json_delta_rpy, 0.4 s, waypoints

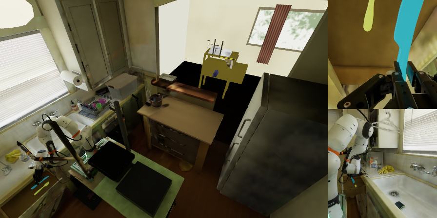R 160 550 157, -15 60 -78, -98 -19 4, 16. Camera -1320 489 1755, 39 -66 -64, -86 -51 0

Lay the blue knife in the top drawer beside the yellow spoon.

{"arm": {"position": {"x": -6.3, "y": -16.3, "z": -103.6}, "rotation": {"roll": -13.9, "pitch": -0.9, "yaw": 0.6}, "grip": 0.00}}
